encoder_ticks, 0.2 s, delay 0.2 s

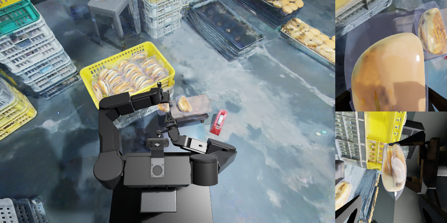R joints -25 33 69 -122 58 18 58, 383 -54 399, 97 25 -4, -1 19 98, 75. L joints 78 -13 -84 88 104 71 -55, 496 -14 400, 18 -18 -97, -3 -98 18, 79. Camera -126 -44 1445, 46 0 -89, -1 -100 0
1760,2425,2830,662,2711,2256,2708,75,2931,1905,1089,3051,3236,2861,1427,79

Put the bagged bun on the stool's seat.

1760,2425,2830,662,2711,2256,2708,76,2919,1921,1094,3040,3233,2863,1438,77
